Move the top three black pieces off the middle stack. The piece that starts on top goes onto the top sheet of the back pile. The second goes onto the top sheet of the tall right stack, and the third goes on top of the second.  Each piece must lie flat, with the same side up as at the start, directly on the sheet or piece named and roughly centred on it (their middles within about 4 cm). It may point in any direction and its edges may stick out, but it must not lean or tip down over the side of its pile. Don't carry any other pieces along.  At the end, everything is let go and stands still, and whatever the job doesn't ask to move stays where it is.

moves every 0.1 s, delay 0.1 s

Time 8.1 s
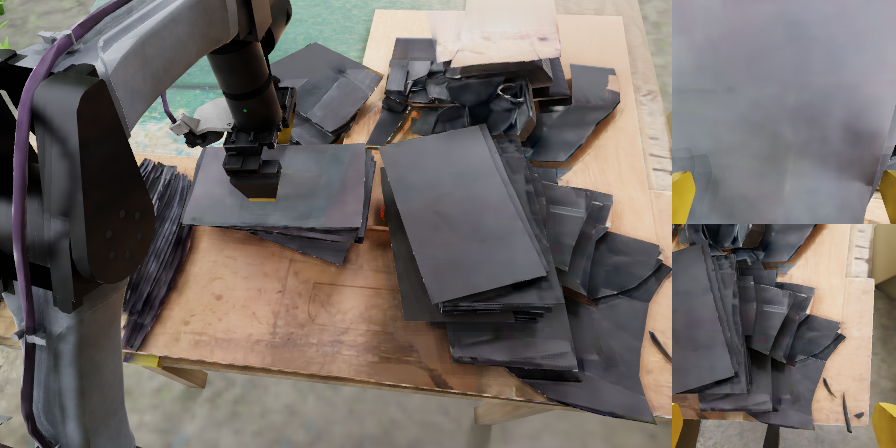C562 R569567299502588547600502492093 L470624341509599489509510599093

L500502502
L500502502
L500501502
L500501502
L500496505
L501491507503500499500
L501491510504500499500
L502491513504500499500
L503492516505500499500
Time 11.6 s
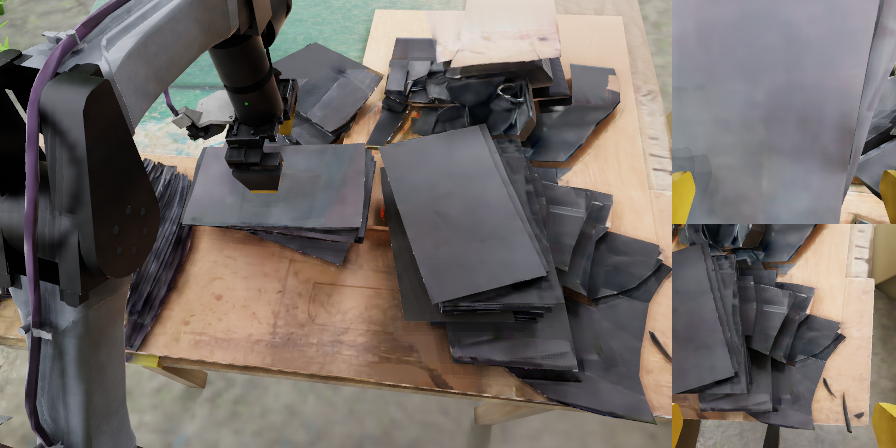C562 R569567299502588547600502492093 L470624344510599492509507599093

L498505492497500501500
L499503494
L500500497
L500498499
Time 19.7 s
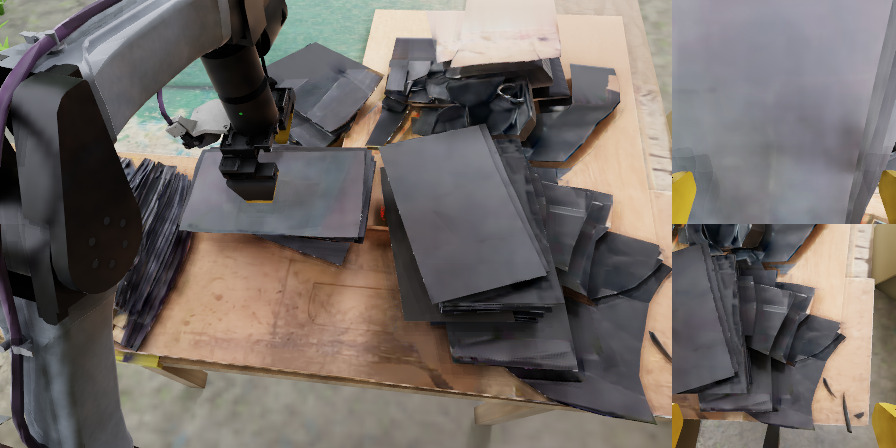C562 R569567299502588547600502492093 L469624340510599492511507599092

L498507494497500501500
L498507494497499501500
L499506495
L500504497
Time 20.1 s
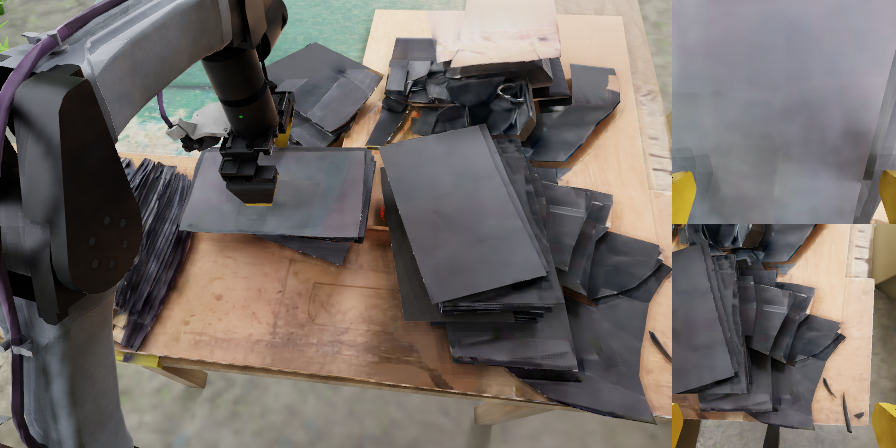C562 R569567299502588547600502492093 L469625339509599491511508599092

L500503499
hold
hold
hold
hold
L500502500
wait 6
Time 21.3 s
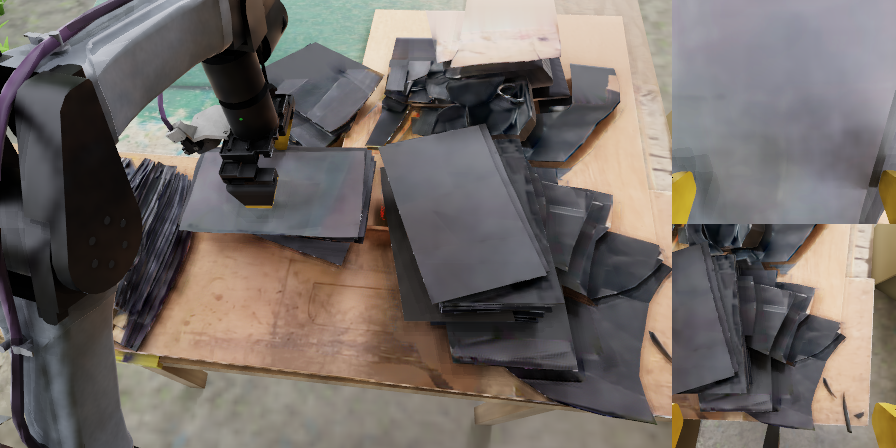C562 R569567299502588547600502492093 L469625339509599490510509599092

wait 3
L500501500499501500460
L500501500499501500460
L499501499499501500460
L499501499499501500472
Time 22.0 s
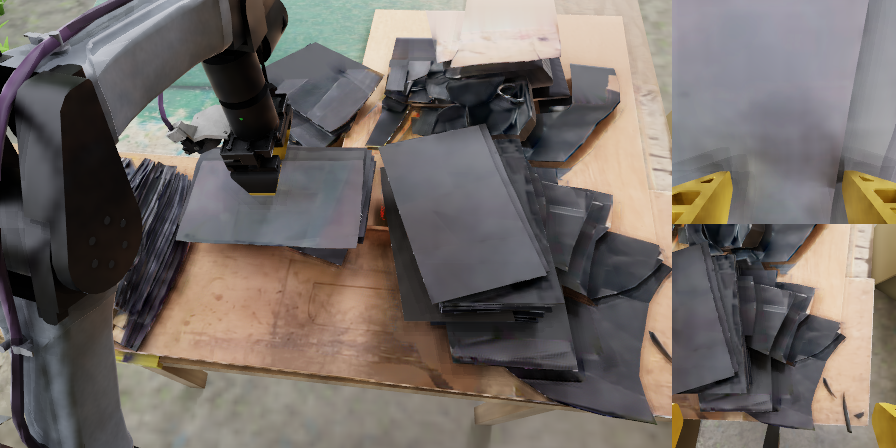C562 R569567299502588547600502492093 L469625339509599491510509599049

L500501499499501500481
L500501498499501500494
hold
hold
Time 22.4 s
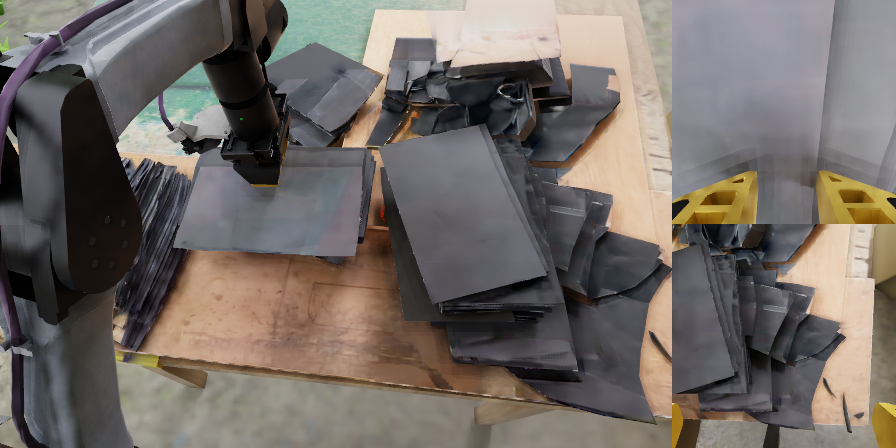C562 R569567299502588547600502492093 L469625339509599491510508599026

hold
hold
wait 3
L500490500499500500508
L500480502499500500508
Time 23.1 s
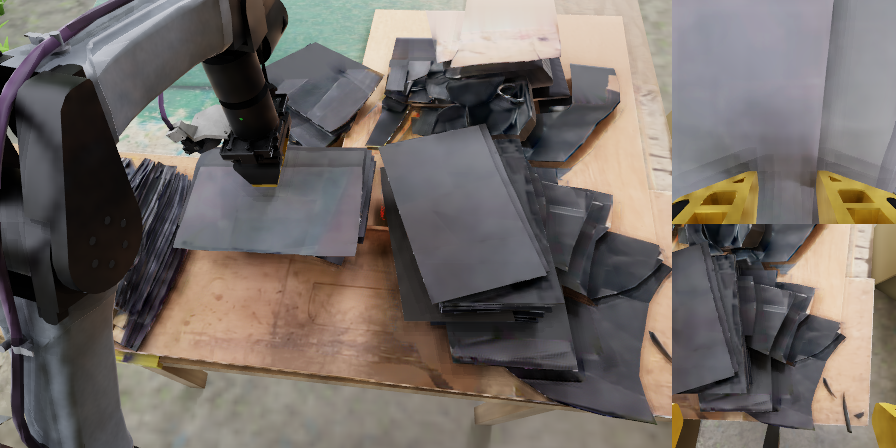C562 R569567299502588547600502492093 L469625339509599490511509599027

L499468499506499500509
L499458494513499499505
L497456485520498498500
L499450486529497496500
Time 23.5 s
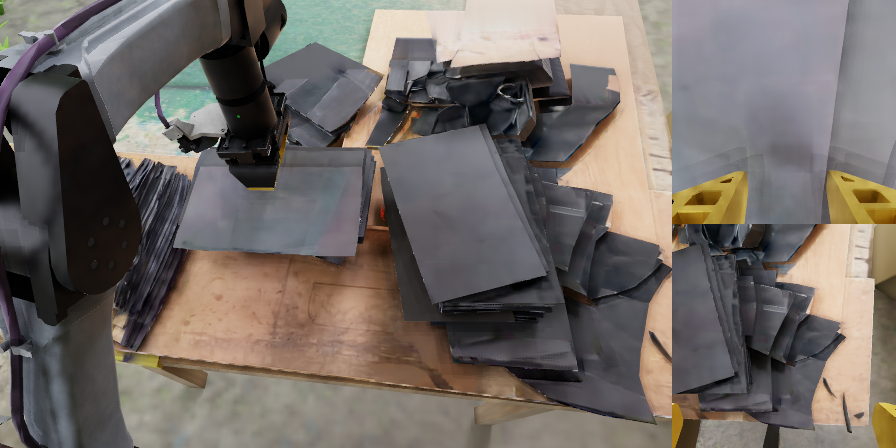C562 R569567299502588547600502492093 L468622336509599489511510599037

L501453491535497495500
L503459496538496495500
L502468498539496495500
L502472498539495495500
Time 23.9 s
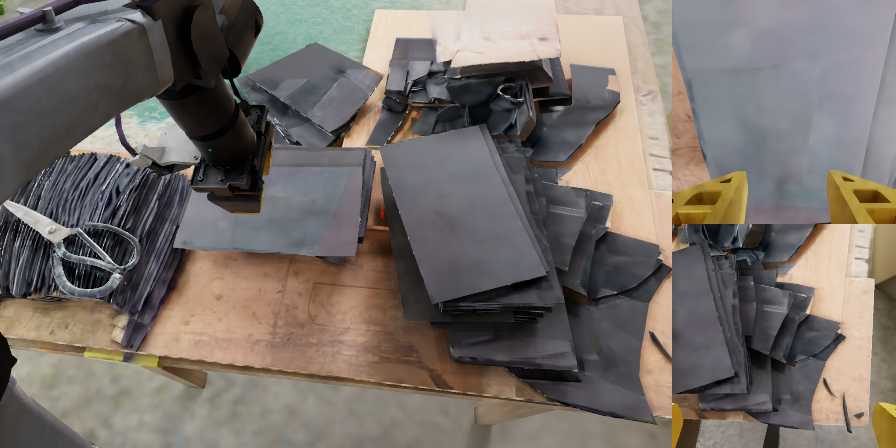C562 R569567299502588547600502492093 L467613324512599510511489599037

L501473499540495495500
L502472501541494494500
L502474501542494494500
L502476501542494493500
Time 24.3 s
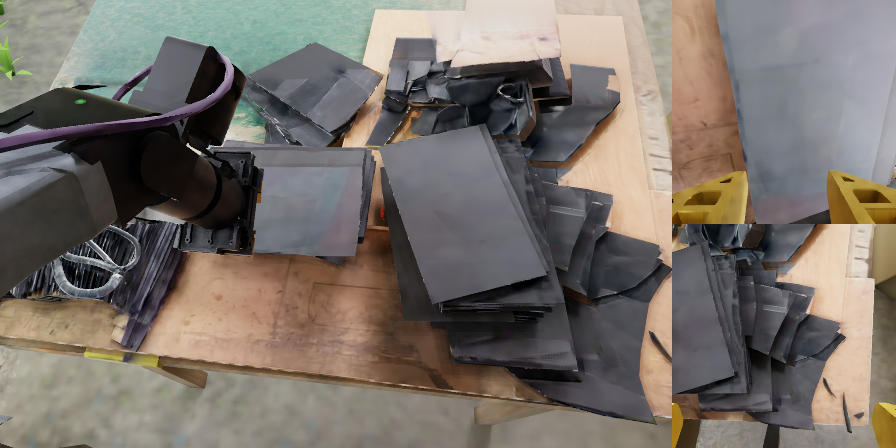C562 R569567299502588547600502492093 L465613313514593533511465593037

L502479502542493492500
L501481504542493491500
L502484508542493490500
L502486512542492490500
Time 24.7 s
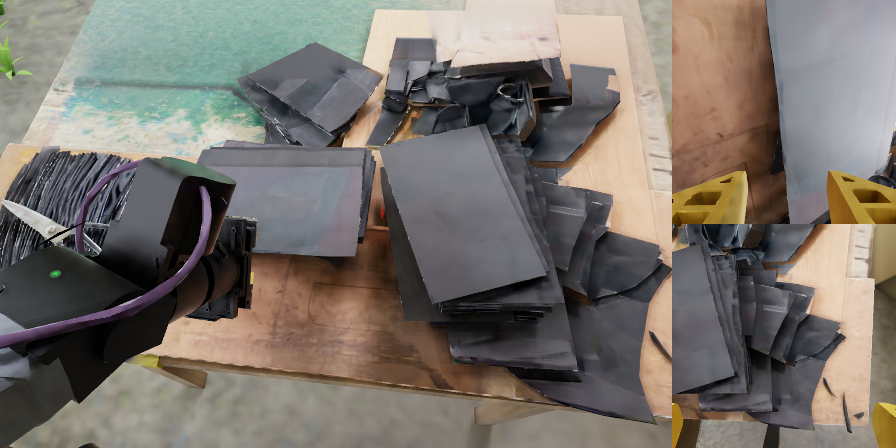C562 R569567299502588547600502492093 L464618304515581556511442581037

L504488519536492490500
L505486524529493489500
L506481527525493489500
L507480525522494489500
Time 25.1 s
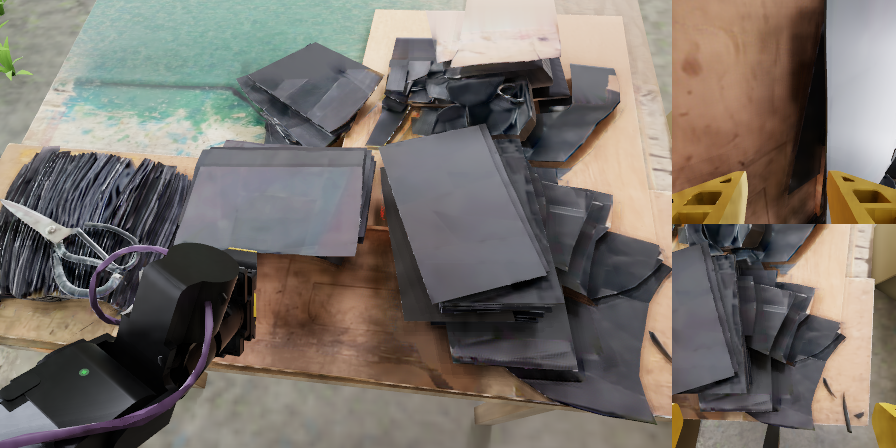C562 R569567299502588547600502492093 L463627301515570570509428569037

L507480522519495490500
L507479520517496490500
L507477519516496491500
L506478517515496491500
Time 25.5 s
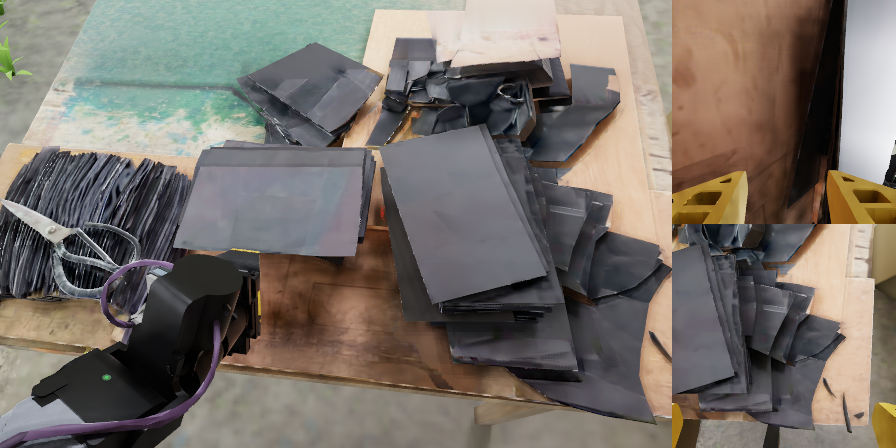C562 R569567299502588547600502492093 L464630303515566574507425566037

L505480516514496492500
L505482515514497492500
L505483515514497492500
L505479515514497492500
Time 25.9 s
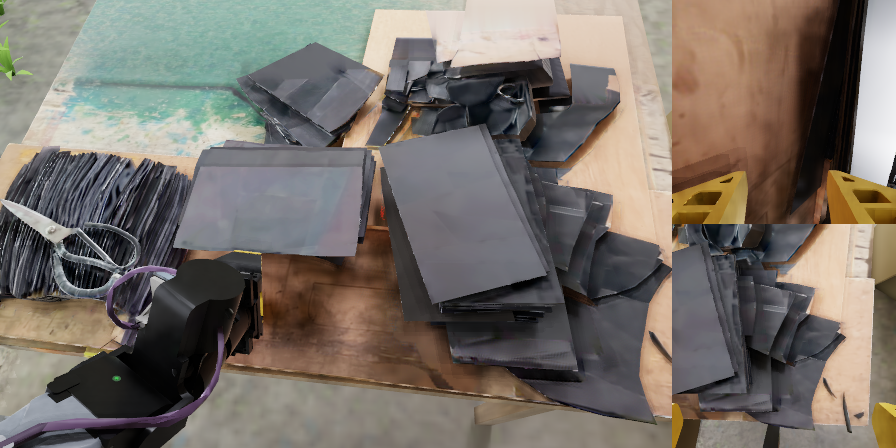C562 R569567299502588547600502492093 L464632303515565575506424565037

L506475516514497492500
L506472516514497492500
L505473515513497493500
L505475514512497493500
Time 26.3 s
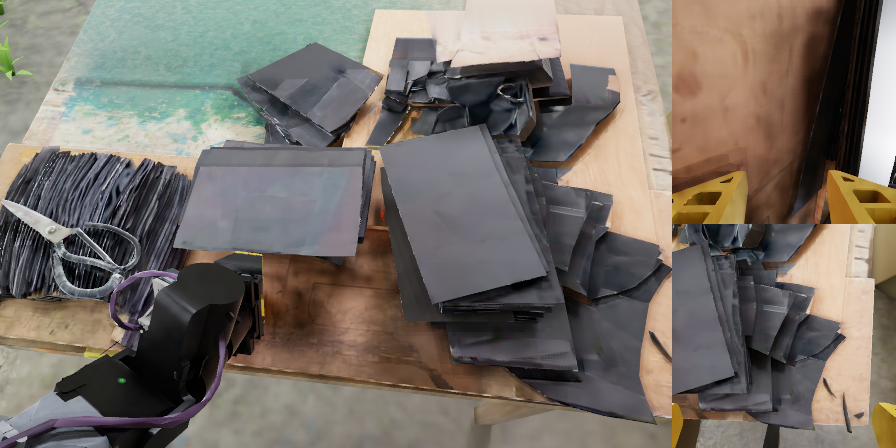C562 R569567299502588547600502492093 L464633303516564576506423564037

L505475514512497493500
L504477513511497493500
L504480510509498494500
L504484507507498495500
